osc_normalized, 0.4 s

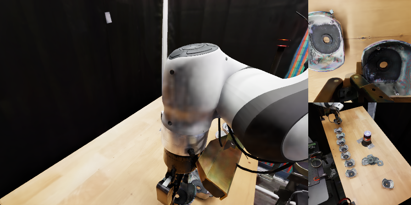R 444 430 68, 0 0 -100, -2 100 0, 65. Camera 338 646 442, 57 -68 -46, -77 -64 0

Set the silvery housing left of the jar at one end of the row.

[-0.055, -0.024, -0.192, 0.000, -0.001, 0.010, 0.10]
